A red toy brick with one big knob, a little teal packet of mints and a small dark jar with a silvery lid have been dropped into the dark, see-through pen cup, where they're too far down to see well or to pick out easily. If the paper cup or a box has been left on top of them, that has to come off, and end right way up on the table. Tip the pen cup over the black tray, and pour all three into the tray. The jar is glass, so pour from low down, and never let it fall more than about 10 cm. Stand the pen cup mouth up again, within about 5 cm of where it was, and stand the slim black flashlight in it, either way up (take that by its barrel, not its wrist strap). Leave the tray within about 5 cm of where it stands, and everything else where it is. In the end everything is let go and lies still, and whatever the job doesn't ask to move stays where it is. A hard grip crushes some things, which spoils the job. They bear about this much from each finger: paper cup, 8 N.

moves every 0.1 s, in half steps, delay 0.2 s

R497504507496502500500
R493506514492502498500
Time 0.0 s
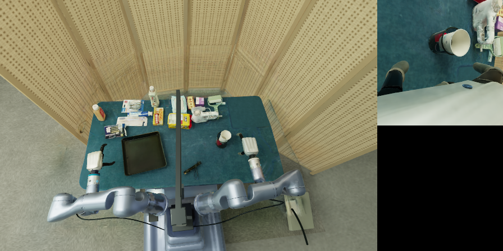C562 R580778364468585542490453587103e612706289 L380778346546561565460449576103e372710268

R483510532483504499500
R477516544475506497500
R470518550472506498500
R470520550470506497500
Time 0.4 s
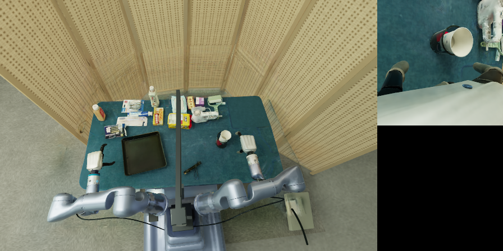C562 R577781370471590532492464593103e610703294 L380778346546561565460449576103e372710268

R471518548472506498500
R472514545476504500500
R480512533482504500500
R487510527486504498500
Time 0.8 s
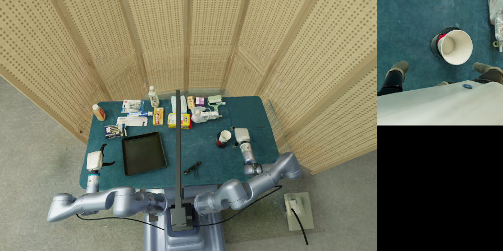C562 R571786380474596513496485599103e605696306 L380778346546561565460449576103e372710268

R489510524487502499500
R488504521489502499500
R492504516490502498500
R493504514492502498500
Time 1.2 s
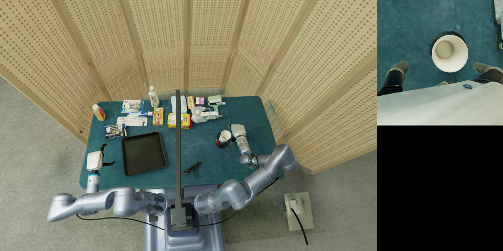C562 R569788385476597505498494600103e600692312 L380778346546561565460449576103e372710268

R498504510
R498504510496502500500
R496506509494502499500
R493508510492502498500
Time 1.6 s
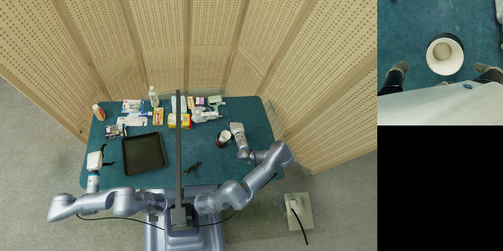C562 R568788387476597501499498600103e597691315 L380778346546561565460449576103e372710268

R497506507
hold
hold
hold
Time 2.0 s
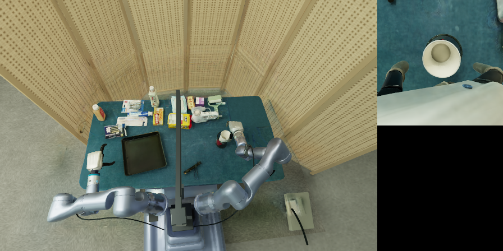C562 R567789388476597499500501600103e596690317 L380778346546561565460449576103e372710268

hold
R498510499
R494518499
R491530500499498502495
R489538504499498502495
R493534501499500502495
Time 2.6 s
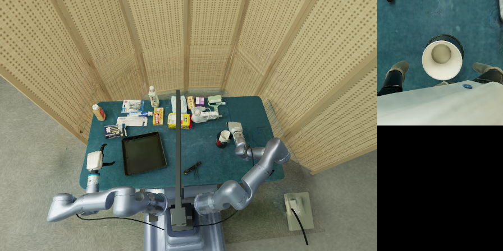C562 R566793388476597498499502600103e596693319 L380778346546561565460449576103e372710268

R494526499500500500495
R500518500502502501495
R500514500
R500506500500500500495
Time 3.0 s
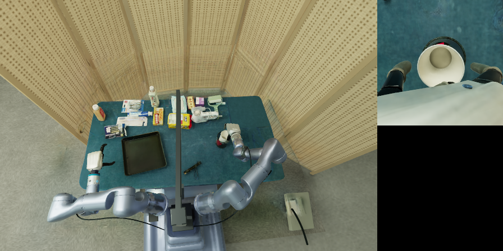C562 R564798389476597498499502600093e595698320 L380778346546561565460449576103e372710268

R499500502500500500495
R500498500500500500495
R502498501500500500495
R502500501500500500495
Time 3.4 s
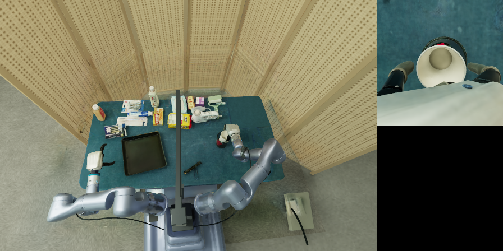C562 R564799389475597498499502600084e595700320 L380778346546561565460449576103e372710268

R502500501500500500495
R500498500500500500495
R500500500500500500495
R500500500500500500495
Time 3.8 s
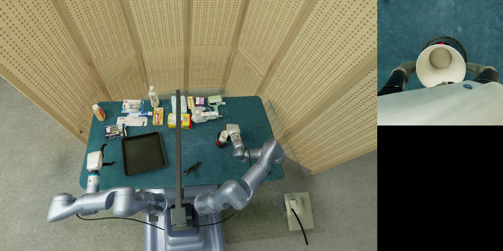C562 R565799389476597498499502600076e595700320 L380778346546561565460449576103e372710268

R500500500500500500495
R500500500500500500495
R500500500500500500495
R500500500500500500495
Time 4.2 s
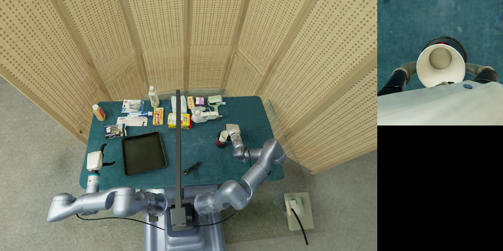C562 R565799389476597498499502600065e595699320 L380778346546561565460449576103e372710268

hold
hold
hold
hold
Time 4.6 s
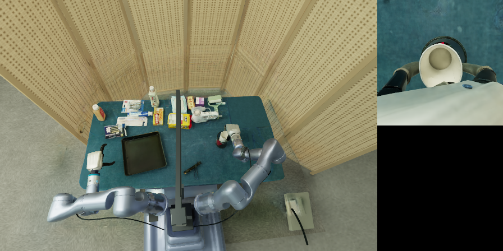C562 R565799389476597498499502600060e595699320 L380778346546561565460449576103e372710268

R500490500
R502480501
R504456502
R504436502
R503438504
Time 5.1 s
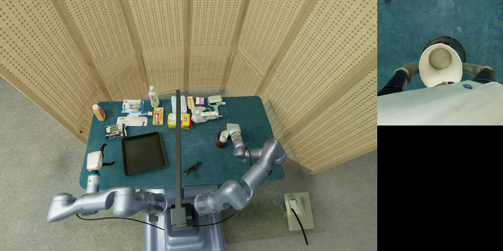C562 R565793388476597498499502600060e595694319 L380778346546561565460449576103e372710268

R503452504
R500476500
R499490502
hold
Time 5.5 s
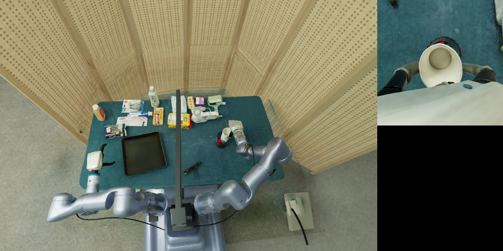C562 R566785389476597498499502600060e595687317 L380778346546561565460449576103e372710268

hold
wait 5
R513500506501504498500
R528500511
R548498520501508498500
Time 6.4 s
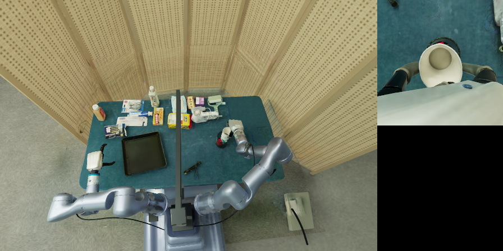C562 R566785389476597498500502600060e595686316 L380778346546561565460449576103e372710268

R564500523500512496500
R559498521500512496500
R560506519499512497500
R564510523501512498500
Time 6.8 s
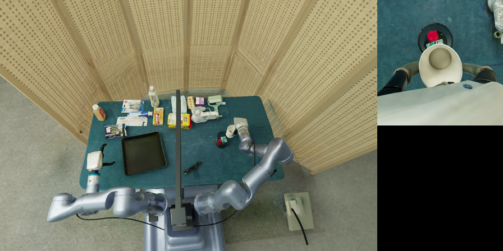C562 R578785394478598501507501600060e595686316 L380778346546561565460449576103e372710268

R561512520500512496500
R550528515500512496500
R548546516499512497500
R541546511499512497500
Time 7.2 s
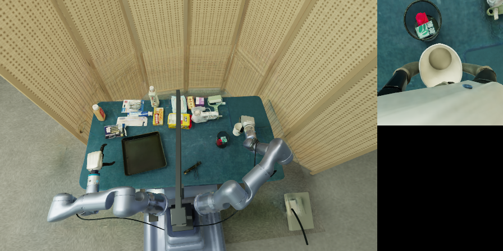C562 R589787399480598503515500599060e596689317 L380778346546561565460449576103e372710268

R537550511499512497500
R534560512499510497500
R530558507499510497500
R522550504499506497500
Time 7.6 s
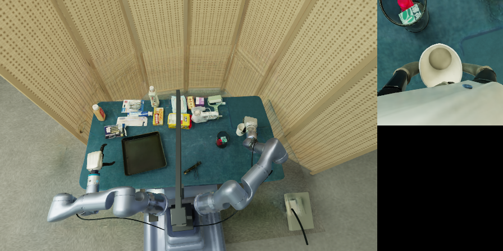C562 R597799402483598504524500597060e595699320 L380778346546561565460449576103e372710268

R516544503501504498500
R514538502
R508530502
R506514501
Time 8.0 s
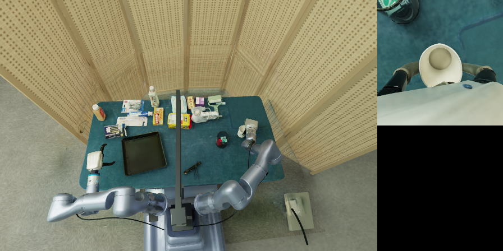C562 R600806403484599505526499597060e595707322 L380778346546561565460449576103e372710268

R503514499
R502516501500502500500
R498518499
R501516498
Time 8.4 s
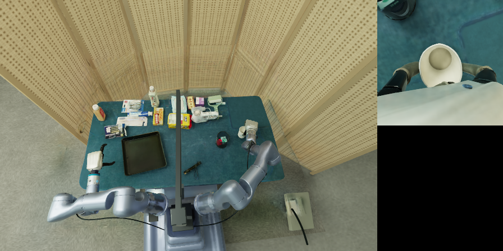C562 R601809403484599505527499596060e595710322 L380778346546561565460449576103e372710268

R503514499
R503514499
R500514500
R501508498500500500540
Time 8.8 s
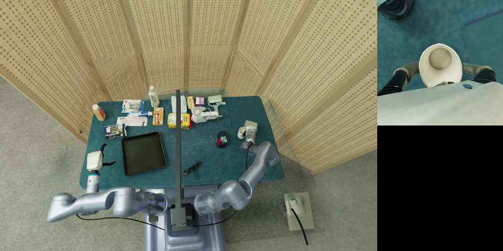C562 R601812403484599505527499596060e594713322 L380778346546561565460449576103e372710268

R499504497500500500540
R500502500500500500525
R500502500500500500512
R500502500500500500506
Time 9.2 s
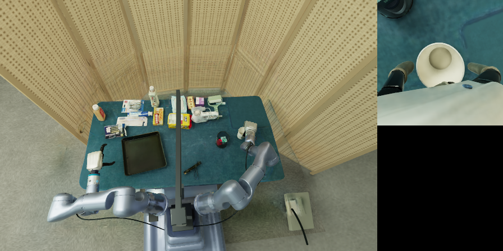C562 R601813403484599505527499596093e594714322 L380778346546561565460449576103e372710268

hold
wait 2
R499488497
R499478497
R497462496501502503500
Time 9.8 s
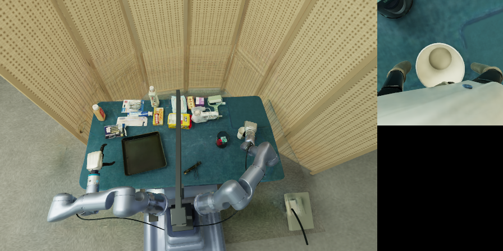C562 R601812403484599505527499596096e594712322 L380778346546561565460449576103e372710268

R495452491504504506500
R489458481510506516500
R483470474515508525500
R481484465515510529500
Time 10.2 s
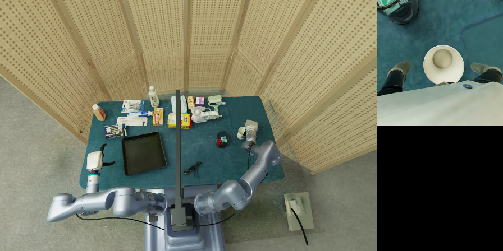C562 R599804400475596511531497595096e598708317 L380778346546561565460449576103e372710268

R479486466517512530500
R479490464519512531500
R479490466519510531500
R474496466519510531500
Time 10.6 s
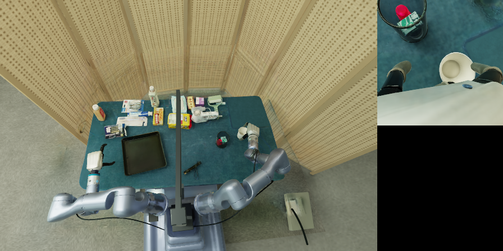C562 R594801393455586526540493591096e605711307 L380778346546561565460449576103e372710268

R472500469519512531500
R468508469518512533500
R468510474519510531500
R466514473519510531500
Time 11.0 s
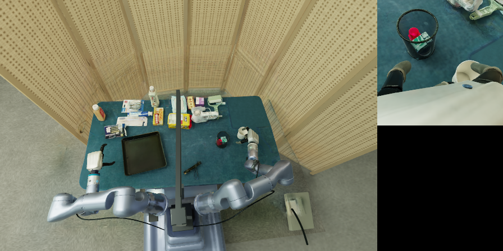C562 R588801387439568541549492587096e608720297 L380778346546561565460449576103e372710268

R468514474519512531500
R468514474517512530500
R470514475519512531500
R472520480519512531500
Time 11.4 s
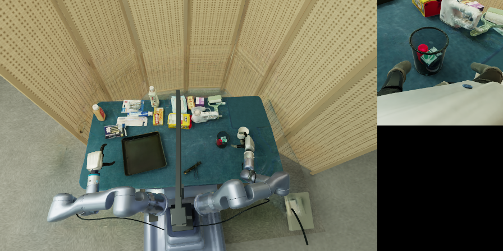C562 R582803382430549553557493582096e606732290 L380778346546561565460449576103e372710268

R476524484514510526500
R483520490509506518500
R489518495507504512500
R490518498507504512500
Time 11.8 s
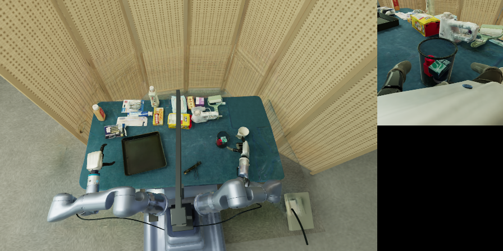C562 R577806379427527562564496577096e601743285 L380778346546561565460449576103e372710268

R491518496507504510500
R490516498505504509500
R492512498505504509500
R492512498505502509500
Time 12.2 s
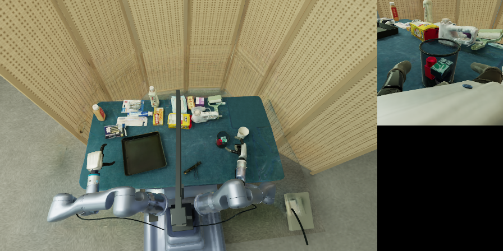C562 R576810379427517566567499574096e596750284 L380778346546561565460449576103e372710268

R492512498505502509500
R492510498
R494506499
hold
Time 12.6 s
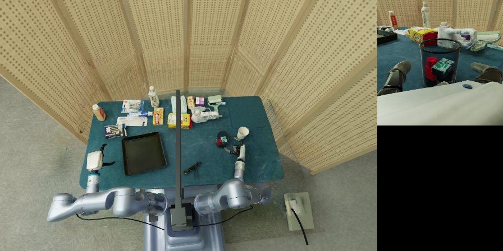C562 R575811378428511568568500573096e594752284 L380778346546561565460449576103e372710268

hold
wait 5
R492504507
R487506514
R478510523
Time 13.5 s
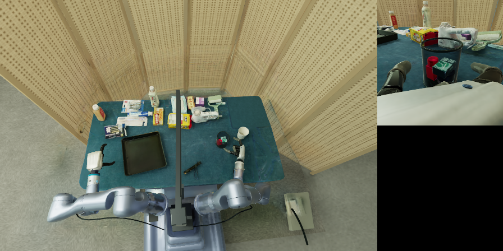C562 R574812379427511568568500573097e592754285 L380778346546561565460449576103e372710268

R473514529
R472510527
R479506521
R489502515
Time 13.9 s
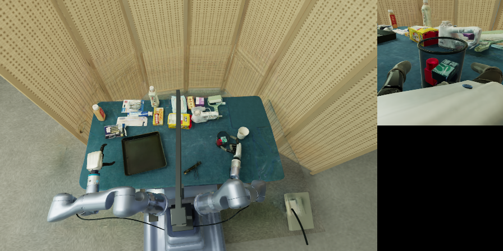C562 R567814384427511567568500574097e588756288 L380778346546561565460449576103e372710268

R492502512
R498502508502502501460
R501500503500502500460
R500500500500500500460
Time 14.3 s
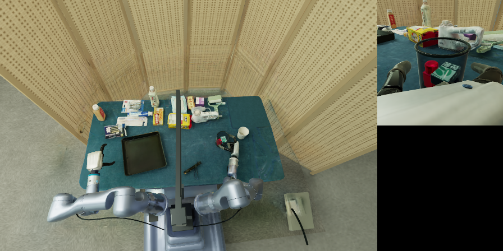C562 R566815386427511568568500573081e587757290 L380778346546561565460449576103e372710268

R502498501500500500460
R504500500501502498460
R503478499
R502458501
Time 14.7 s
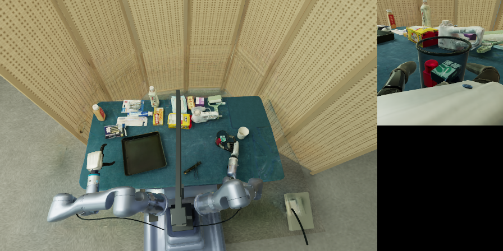C562 R566815386427511568568500573081e587757290 L380778346546561565460449576103e372710268

R505446503
R505448503
R506468501
R505488503
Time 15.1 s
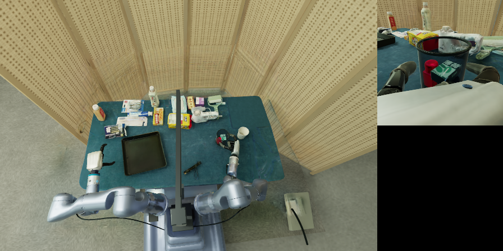C562 R565805386428512568568500573081e591754288 L380778346546561565460449576103e372710268

R504498500
hold
hold
hold
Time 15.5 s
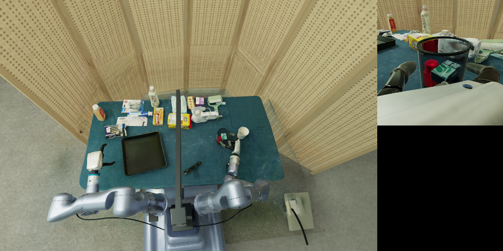C562 R566805386428511568569499573081e593752288 L380778346546561565460449576103e372710268

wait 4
R487496499496496498490
R478492496494492495490
R455484492490484489490
R437480488485478484490
R452484493491486491490
R452484493491486491490
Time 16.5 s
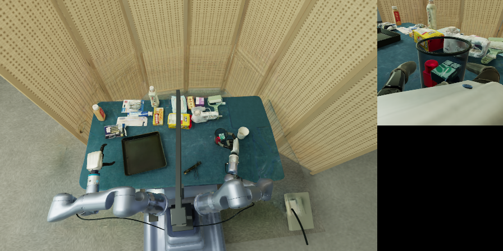C562 R558802385423523560561499579081e596748289 L380778346546561565460449576103e372710268

R441482490488480483490
R446480492492482489490
R449484491490482489490
R441484490489478481490
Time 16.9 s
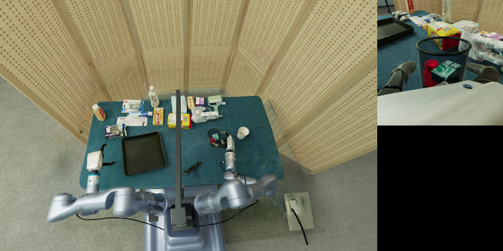C562 R548798383420534549552499586081e599743294 L380778346546561565460449576103e372710268

R448482493493482490490
R451486492493482488490
R441488490490476480490
R448484493494482489490
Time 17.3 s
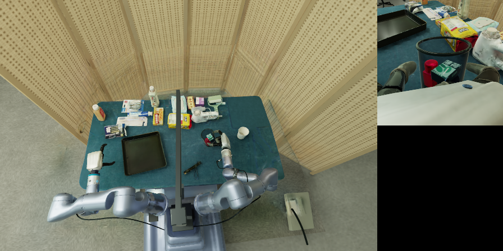C562 R536796381419549532537500593081e600737302 L380778346546561565460449576103e372710268

R452488495495482487490
R439490493494476480490
R450488494496482489490
R453490496496482489490
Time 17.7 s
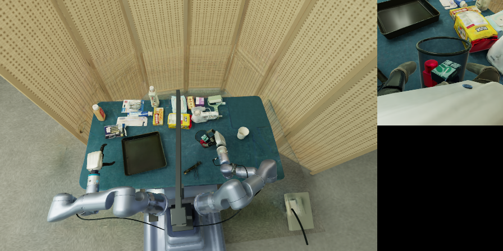C562 R525793380422560518523500597081e597732311 L380778346546561565460449576103e372710268

R442496492497474479490
R452490495499482488490
R454494494499482488490
R443498493499474479490
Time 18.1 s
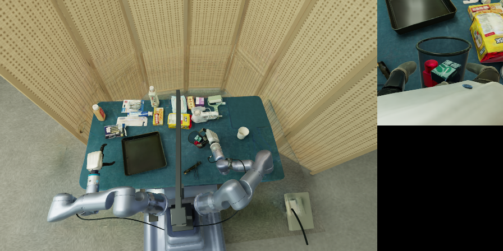C562 R516792379427568507509500600081e591726320 L380778346546561565460449576103e372710268

R425492491499468479490
R429494491499468478490
R431494492503468479490
R431496492503468479490
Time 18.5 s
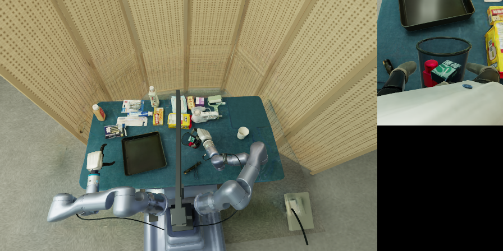C562 R504792377438578493490501600081e584721328 L380778346546561565460449576103e372710268

R434500491504468478490
R434500491505468480490
R434502489507468481490
R434504489509468482490
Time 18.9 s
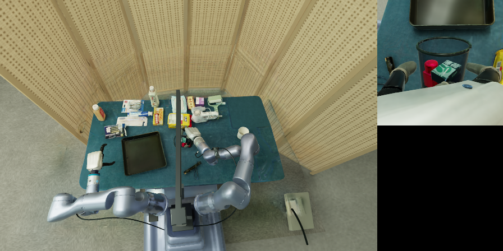C562 R490791375454587484467500594081e572714336 L380778346546561565460449576103e372710268

R435504487509466482490
R437506488509466482490
R437506488510466483490
R438506486510466483490
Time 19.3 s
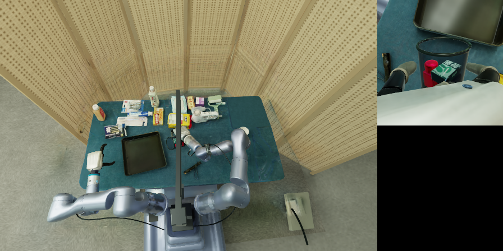C562 R476791373471594481446500584081e560709340 L380778346546561565460449576103e372710268

R441508485511466485490
R444510487513468486490
R449514487516468485490
R449514487516466485490
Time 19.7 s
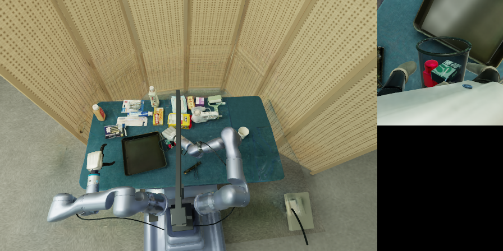C562 R464792371486598484427500569081e549706341 L380778346546561565460449576103e372710268

R451516486516466485490
R453516487517468488490
R453518487519468489490
R453518487520466490490
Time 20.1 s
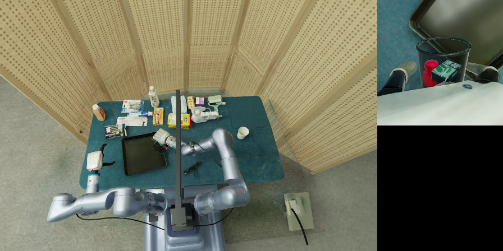C562 R454795368498600495413501549081e540706340 L380778346546561565460449576103e372710268

R454514485521466492490
R454512485521468492490
R459514483521468492490
R464516483523470493490
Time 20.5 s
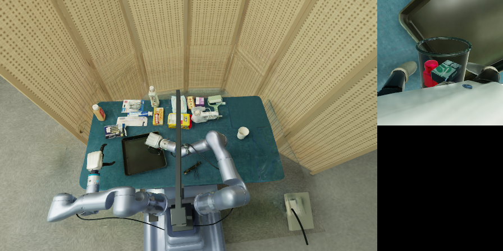C562 R444798365503599510404500528081e534710339 L380778346546561565460449576103e372710268

R478524481527472495490
R485530480529474496490
R494536480528478498490
R498538481529478498490
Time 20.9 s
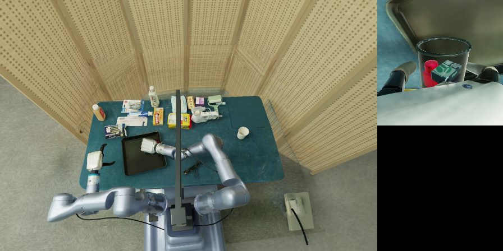C562 R439802362503595530400501507081e531717337 L380778346546561565460449576103e372710268

R500534487527480499490
R499528493526484501490
R498518504524488500490
R497514505522488501490
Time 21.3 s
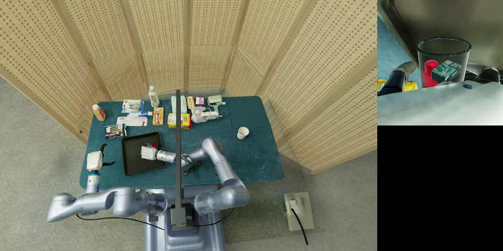C562 R438808359497587548400501493081e532726335 L380778346546561565460449576103e372710268

R497508512522488501490
R499506515522490501490
R496504518522490504490
R496506518522490504490
